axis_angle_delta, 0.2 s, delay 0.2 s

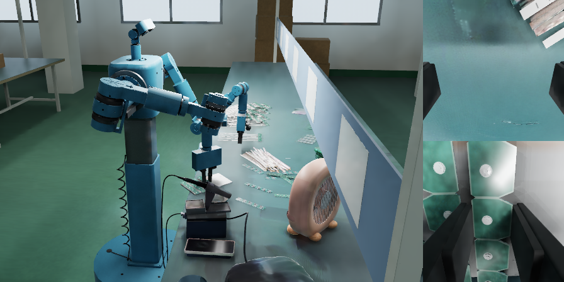R 315 -27 24, 0 -1 -100, 76 64 0, 24. L 453 413 78, -4 1 -100, 0 -100 -1, 72. Camera 522 -1774 862, -10 93 -34, 99 11 0

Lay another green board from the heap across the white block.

right rotation: 0.00 0.00 -1.00 0.5; gripper: 3.9
